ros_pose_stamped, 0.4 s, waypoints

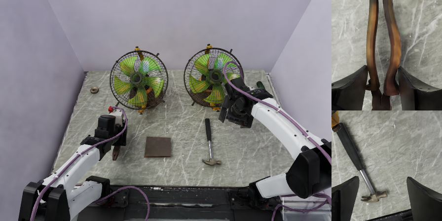R 282 -232 151, 41 -16 -90, -34 -94 1, 71. L 252 270 60, 68 -5 -73, -8 -100 -1, 45. Camera -162 24 872, 57 4 -82, 2 -100 -3
right_pose: {position: {x: 0.2816, y: -0.2316, z: 0.1515}, orientation: {x: 0.959, y: -0.169, z: 0.222, w: 0.044}}
right_gripper: {position: 0.0715}
left_pose: {position: {x: 0.2516, y: 0.2696, z: 0.0603}, orientation: {x: 0.931, y: -0.036, z: 0.364, w: 0.011}}
left_gripper: {position: 0.0448}

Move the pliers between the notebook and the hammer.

right_pose: {position: {x: 0.2816, y: -0.2315, z: 0.1516}, orientation: {x: 0.959, y: -0.169, z: 0.222, w: 0.044}}
right_gripper: {position: 0.0718}
left_pose: {position: {x: 0.2614, y: 0.2681, z: 0.0682}, orientation: {x: 0.921, y: -0.031, z: 0.389, w: 0.014}}
left_gripper: {position: 0.0000}
